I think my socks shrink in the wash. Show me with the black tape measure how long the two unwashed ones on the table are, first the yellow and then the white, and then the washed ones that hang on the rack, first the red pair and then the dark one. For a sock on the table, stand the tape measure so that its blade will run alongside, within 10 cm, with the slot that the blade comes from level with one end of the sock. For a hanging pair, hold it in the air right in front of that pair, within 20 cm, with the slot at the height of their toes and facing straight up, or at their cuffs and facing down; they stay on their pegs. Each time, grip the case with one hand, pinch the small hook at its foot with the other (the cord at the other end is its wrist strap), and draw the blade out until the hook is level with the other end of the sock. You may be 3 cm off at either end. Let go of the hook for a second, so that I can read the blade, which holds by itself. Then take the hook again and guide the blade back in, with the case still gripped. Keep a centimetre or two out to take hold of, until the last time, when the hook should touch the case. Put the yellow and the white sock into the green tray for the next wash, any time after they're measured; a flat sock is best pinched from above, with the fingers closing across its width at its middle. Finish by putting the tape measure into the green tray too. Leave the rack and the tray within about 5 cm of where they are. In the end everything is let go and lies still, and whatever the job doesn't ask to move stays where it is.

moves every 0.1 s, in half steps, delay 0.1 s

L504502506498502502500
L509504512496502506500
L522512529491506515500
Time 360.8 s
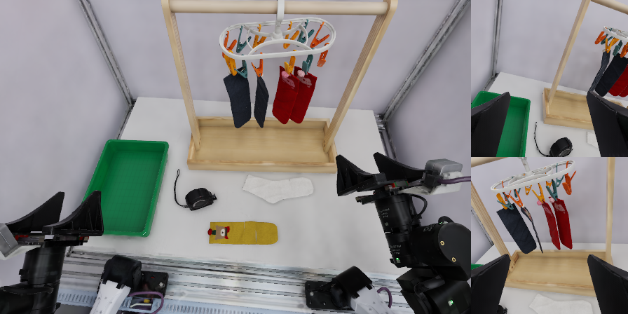C556 R560607325486476596596522519087 L417617308504468595595471486087

L534518544485510523500
L550530565478516533500
L558536577474520541500
L547526556482518533500
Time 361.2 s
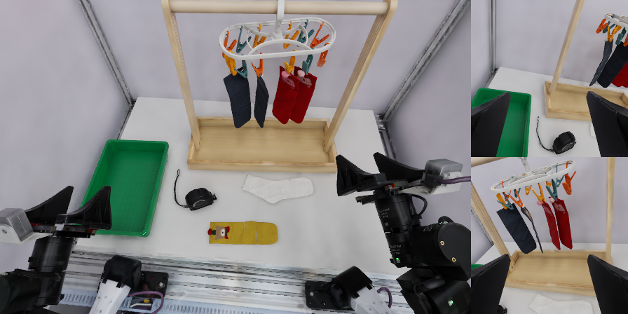C556 R560607325486476596596522519087 L421620314509476597596477485087

L549526551484520533500
L551526549486522535500
L542520538491520528500
L555530547488528531500
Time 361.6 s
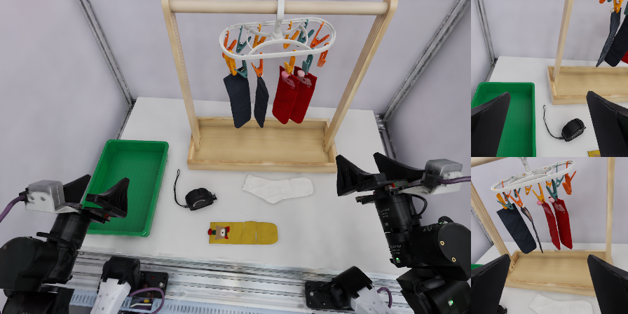C556 R560607325486476596596522519087 L426625323517490598598488482087

L561534549486530533500
L546520538493522528500
L525528549491510528500
L511532555494504530500
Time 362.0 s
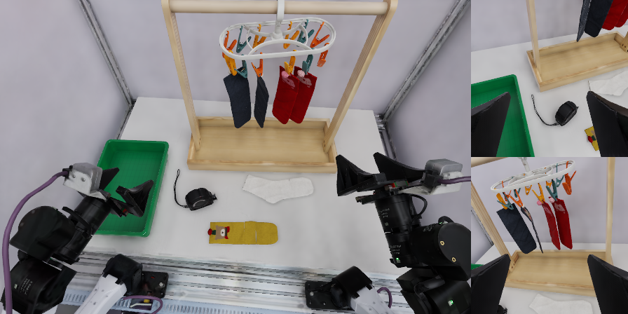C556 R560607325486476596596522519087 L437632329538504592592498462087

L514518541497508522500
L536528542493524524500
L546536542491530524500
L538524532497526520500
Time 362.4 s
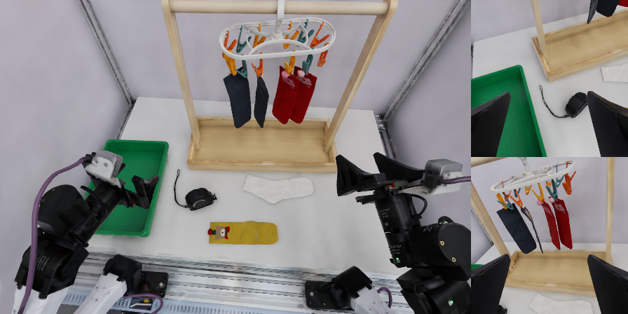C556 R560607325486476596596522519087 L438638336538517591592506460087

L542534536495530520500
L544538534495534520500
L538524528499530514500
L540536530495534516500
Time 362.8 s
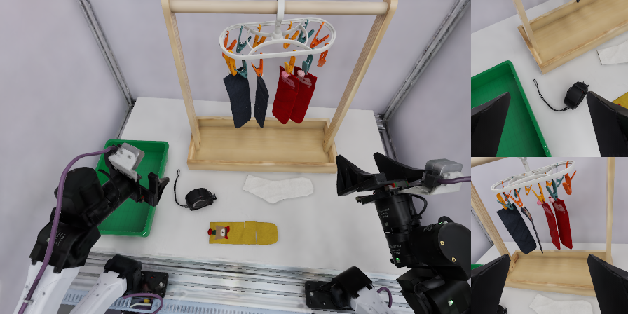C556 R560607325486476596596522519087 L444646341547530583585510449087

L544542530495538514500
L537528524501532512500
L539540524497536510500
L541544522497540510500
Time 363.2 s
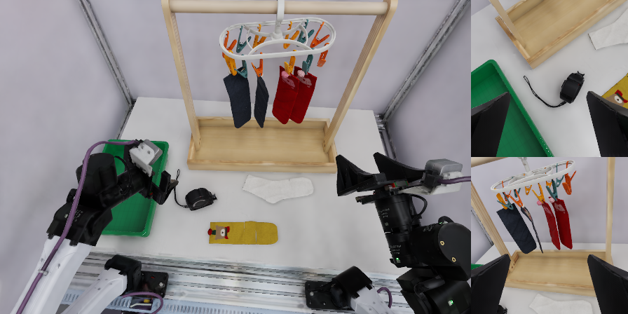C556 R560607325486476596596522519087 L449655345555541573577511437087

L535530518498534508500
L539540516498538506500
L541550512494542504500
L534534508500536502500
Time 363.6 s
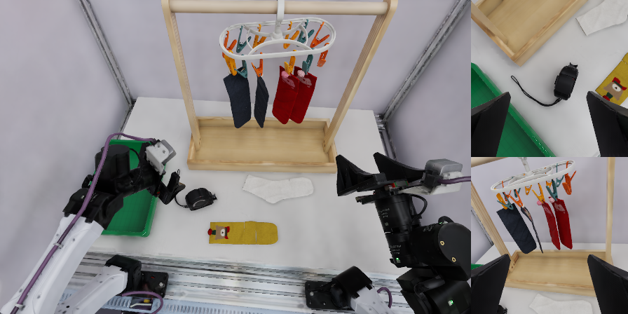C556 R560607325486476596596522519087 L454665348562550560566508425087

L536542508498538500500
L538546504498542496500
L534534504500536494500
L530540502498534494500
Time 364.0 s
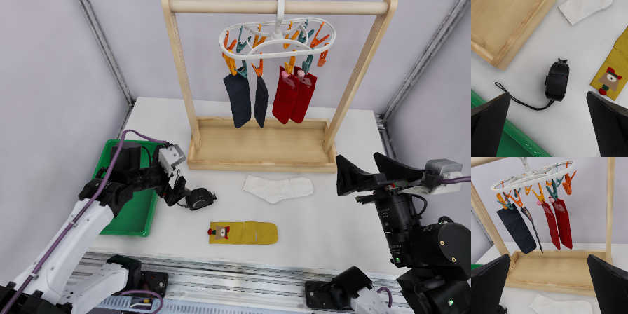C556 R560607325486476596596522519087 L458674349569556546554503416087

L526532499502530492500
L526528501504530492500
L522522499504524492500
L518516501504520492500
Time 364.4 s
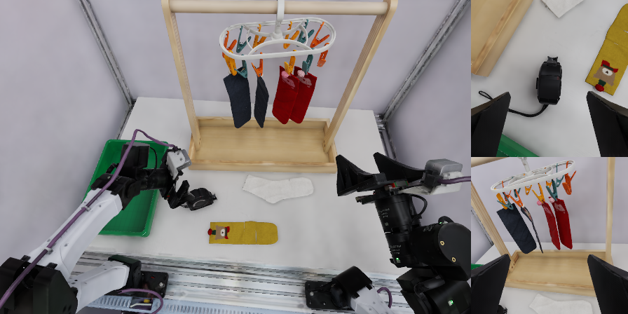C556 R560607325486476596596522519087 L461682349574558535544498410087

L514510499506516492500
L514510501506514492500
L512512499506512492500
L512510501506512492500
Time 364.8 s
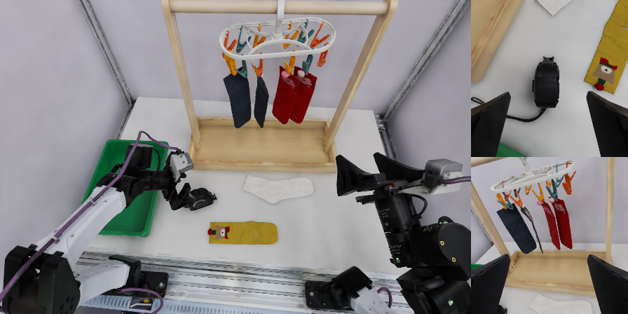C556 R560607325486476596596522519087 L463686349576558530540496408087

L510504501506510492500
L508502502506510492500
L508504502506508492500
L506502500506508494500
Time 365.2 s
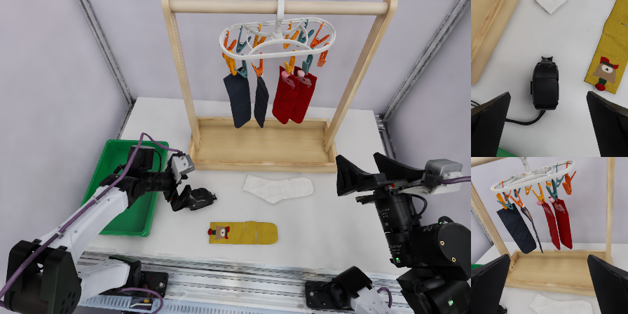C556 R560607325486476596596522519087 L463688349577557529538496408087

L508500500506508494500
L508492502506508494500
L508492502506506494500
L506492500504506494500
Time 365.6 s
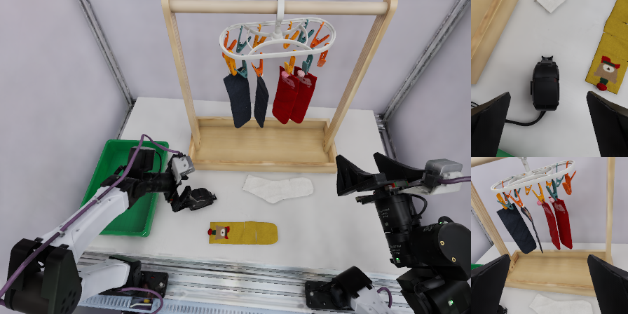C556 R560607325486476596596522519087 L463689349577557529538496407087

L506492500504506494500
L506492500504506494500
L504496500504504496500
hold
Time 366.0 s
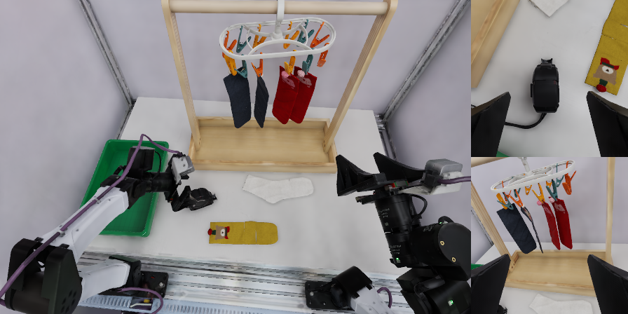C556 R560607325486476596596522519087 L464688349578555528536497407087

hold
hold
hold
hold
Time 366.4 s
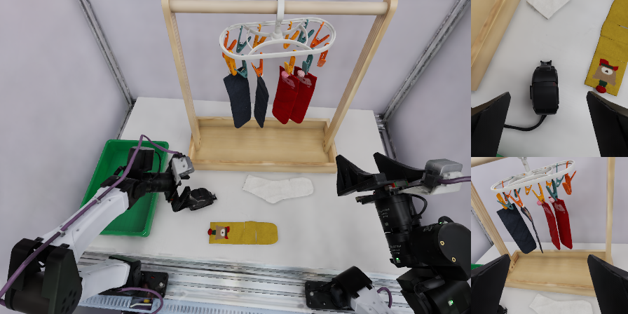C556 R560607325486476596596522519087 L464688349579554528535497406087

L505498512506502500500
L509498526512502497500
L512516533514504497500
L516536535514504497500
L513562523508504498500
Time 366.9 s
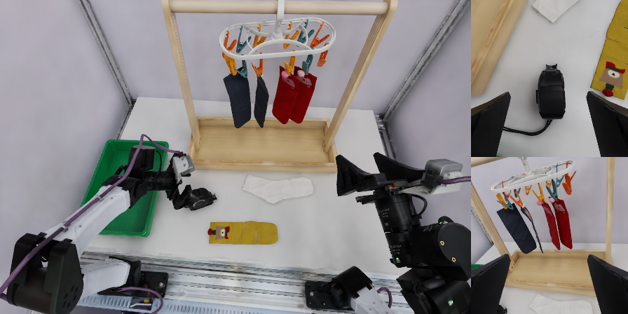C556 R560607325486476596596522519087 L465690352580552529534500406087

L511572515506504500500
L509552512506504500500
L509542510506502500500
L509534510506502498500
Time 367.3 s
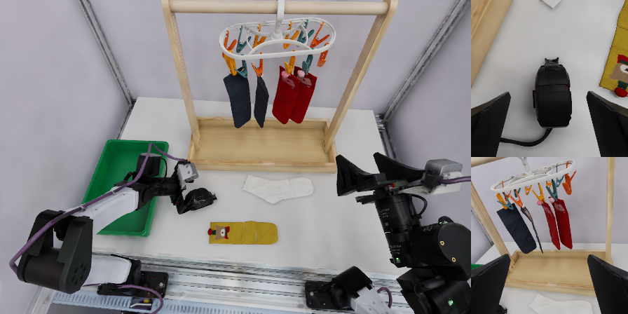C556 R560607325486476596596522519087 L465702353580554527533499406087

L506538504
L506532500
L504524500502502500500
L504516502502502500500
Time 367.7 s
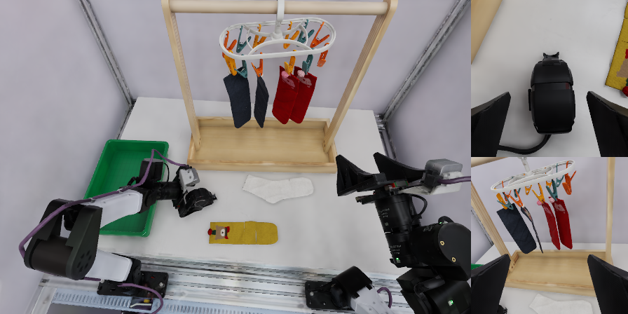C556 R560607325486476596596522519087 L465708352580553527533499406087

L504516500
L504520496498500500500
L504520494
L504518496496500500500
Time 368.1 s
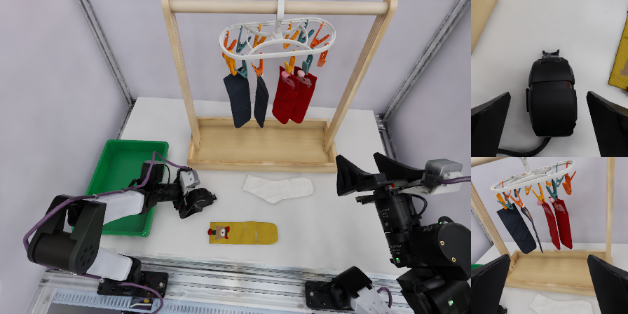C556 R560607325486476596596522519087 L465711352580553527533499405087

L504518496
L504514496
L504508496
L504504498
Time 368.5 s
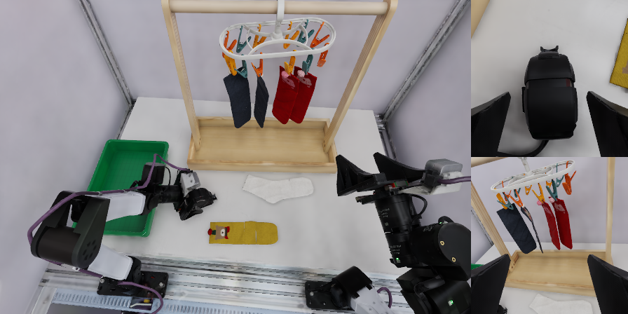C556 R560607325486476596596522519087 L465713352580554527533498405087

L504502498498500500460
L504502498496500500460
L504502498496500500460
L502502500496500500460
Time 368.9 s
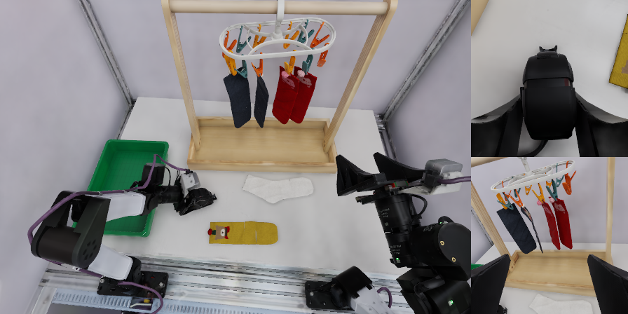C556 R560607325486476596596522519087 L466713351580554526532497405047

L500502504500498502460
L498502504500498502460
L498502504500498502460
L498502506
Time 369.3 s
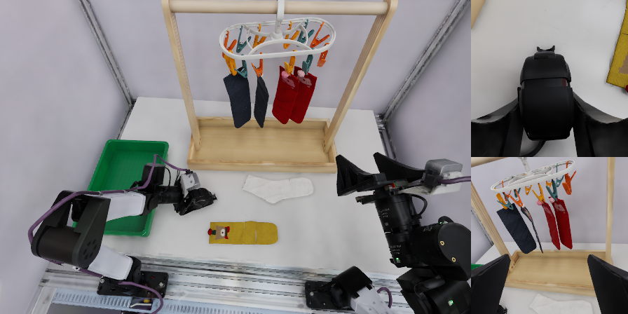C556 R560607325486476596596522519087 L466714351581553525532497405044

L498502506
L498502506
L498502506
L498502506
L498502506
L498500506
L498502506
L498502506
R494504504498498496460 L496500504498498502490
R487508511498496494460 L496500500
R469520522493490484468 L496496498496498504490
R454532534489484477494 L496492496494498504490
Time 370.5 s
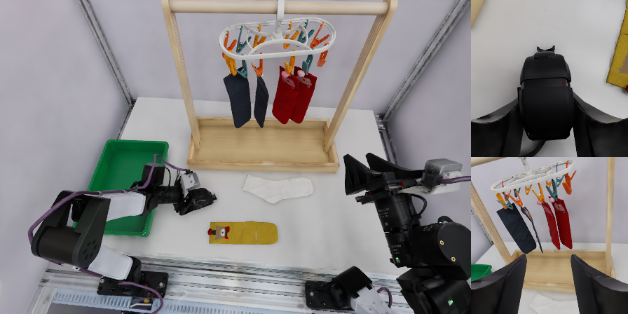C556 R560607326486477596596521520048 L466714351581553525532497405044

R436544545486478467500 L496486496494498504490
R427552550486474463500 L496480494494498504490
R440542537490476468500 L496480494494498504490
R440544533490474468500 L496470494
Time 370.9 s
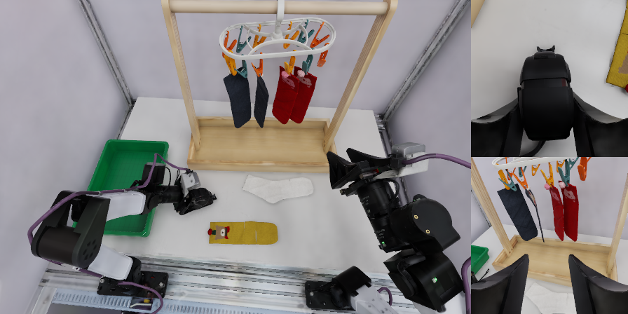C556 R552614333475488596596511526044 L466713351580555525532496405044

R437546529492472468500 L498462494
R445540525495476472500 L500460494
R441548527492474470500 L504448498500504498490
R439552527492472470500 L508438504504506494490
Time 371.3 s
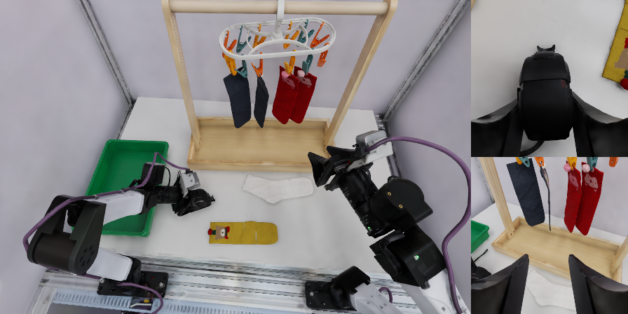C556 R543621338464498593593500536044 L464713349578558524534493406044

R449544521495474474500 L510436507506506494490
R445552521493470474500 L513430511512508491490
R441554519495468474500 L515422515518510491490
R449546513497472478500 L515422521519510489490
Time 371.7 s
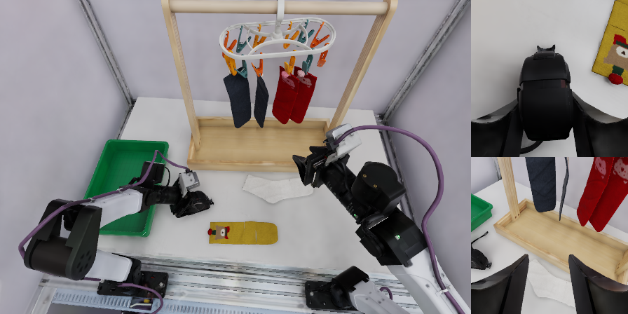C556 R536629342453509588588492547044 L463712346577561520534488407044

R447554513495468478500 L515420521523514489490
R445556511495466478500 L517422519523516487490
R452546509497470482500 L517426515521516487490
R448552507497466480500 L519428513521518485490
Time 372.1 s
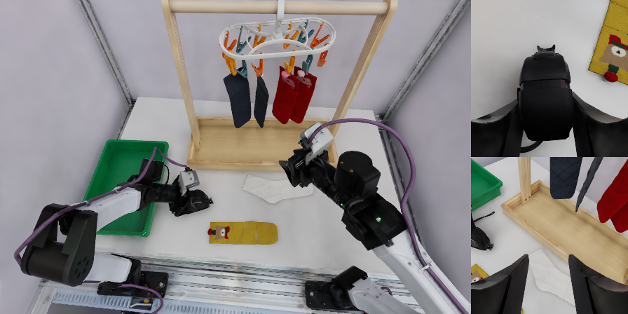C556 R528639345444522580579486559044 L463709346576562519532489406044

R448556505497464480500 L519426511521520485490
R452544501499466484500 L519426511521520483490
R450552499497464486500 L519428509521522481490
R448556497495462486500 L516430507521524481490
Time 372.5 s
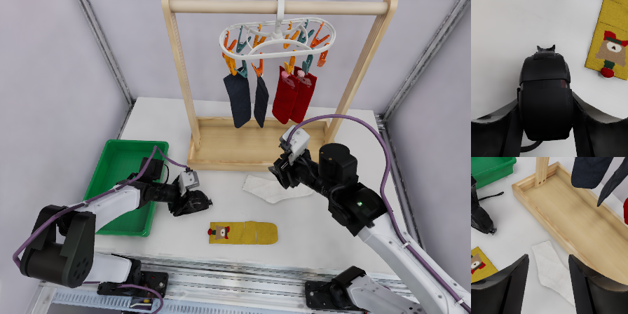C556 R522649347436533570569483571044 L463708345577562516528490404044

R454550496497464488500 L518432507519522481490
R452558493495462488500 L518434505519522481490
R451560489495458490500 L518438503517522479490
R457548486498462494500 L518440503517520479490
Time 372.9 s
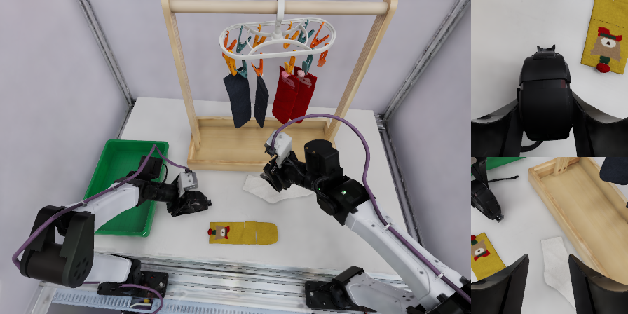C556 R516659347430542557556484581044 L463707344578562512522491403044

R455558484496460494500 L516442503515522479490
R453562480494458494500 L518442501515522479490
R459552480496462498500 L518442503515520479490
R457560476494458498500 L518446501513520479490
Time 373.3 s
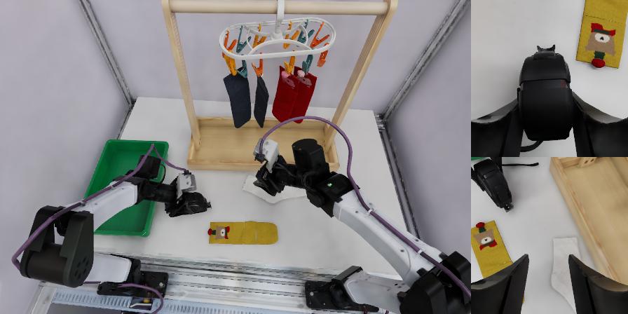C556 R511670345424549542542487590044 L462706343579561508516493402044

R458560470494456500500 L518450499511520479490
R463548474496460502500 L518450501509518479490
R462558468492458504500 L518450503509518479490
R460560462490456507500 L518452501509518479490
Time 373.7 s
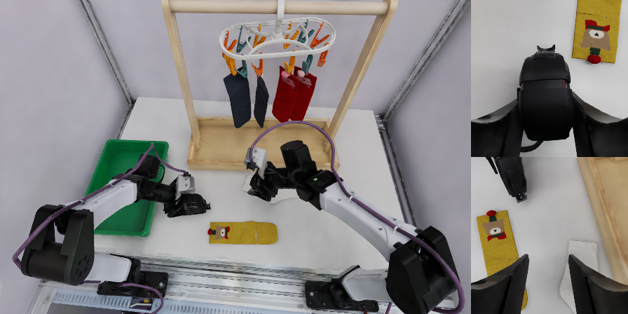C556 R507680343420554527527493596044 L462705342579561504511494401044

R464550464492462508500 L520452501509516479490
R460558464492466508500 L520452501509516478490
R456558466494468508500 L520454501509514478490
R456548472497472510500 L520454503507514478490
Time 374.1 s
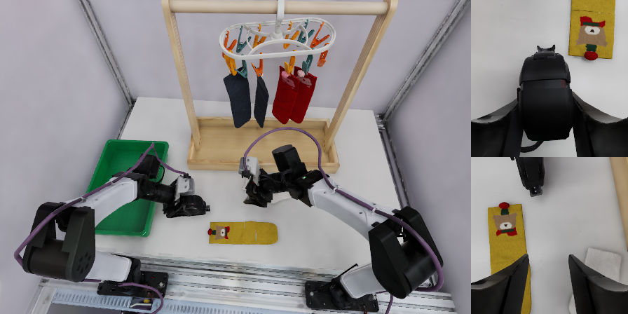C556 R503690340417555511513499599044 L462705341579561501506494400044

R451556479498478508500 L520454505507512478490
R449552483501484510500 L520454505507512478490
R449546487503488510500 L520454505507510478490
R449538491503492510500 L520456505507508478490
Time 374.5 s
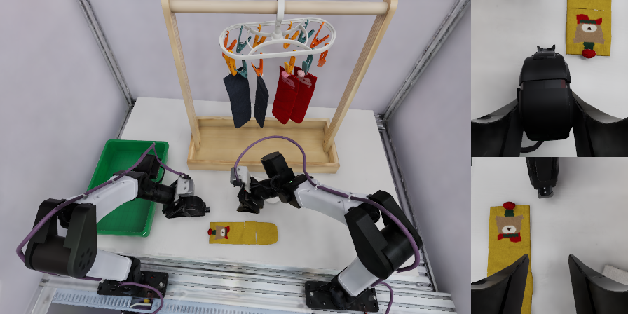C556 R496700337416554503504502600044 L462706340579561498502494400044

R456528494502496508500 L520456507507508478490
R458518498502498508500 L520456507507508478490
R466516500502500506500 L520456507505508478490
R478508501 L520454507505506478490
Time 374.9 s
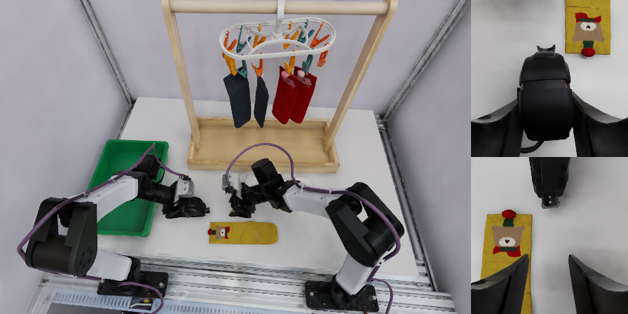C556 R490706336415553500501501600044 L462707340579561498501495400044

R482504503 L520454507505506478490
R482500503 L520452507505504478490
R480502501 L520456507505504480490
R478504499 L518466501503504482490
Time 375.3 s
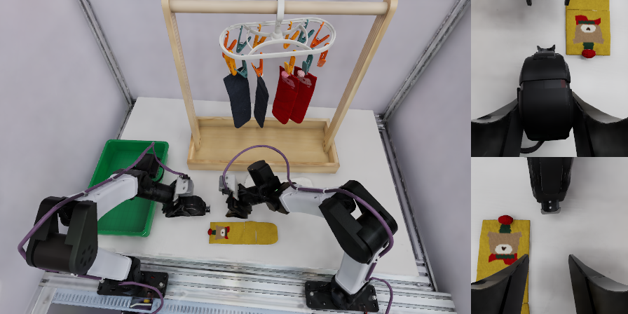C556 R488708336415552500501501600044 L462705341581559497500496400044

R480500501 L516476497501504486490
R480494505 L512484495501502490490
R478492507 L508490496502502494490
R480488509 L504492498
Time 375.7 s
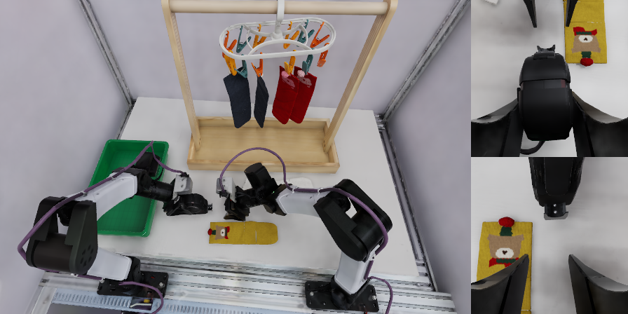C556 R486710335415553500501502600044 L464702341584555496498496400044

R482486509 L504494500
R486484509 L502494498
R488484509 L502496500
R488484509
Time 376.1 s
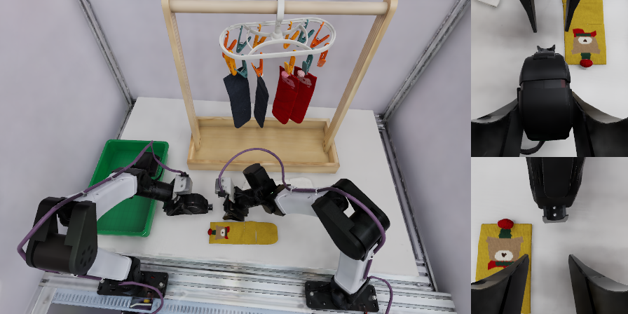C556 R485711335415553500501502600044 L464702341584554496498497400044

R488484509
R490486507
R492490504
R496496500
